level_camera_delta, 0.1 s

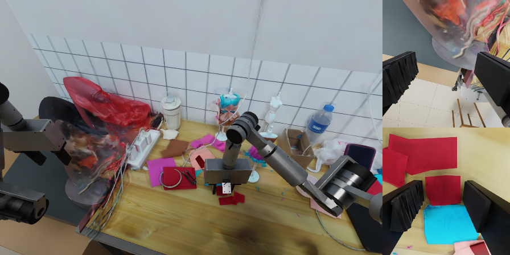R 118 635 336, 0 100 1, -100 0 -1, 51. L -438 479 354, 0 100 8, 100 0 1, 72. Base. Camera 648, 0 69 73, 100 -1 0

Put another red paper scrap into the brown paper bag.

R500502498499500500498 L500500500 B500500500
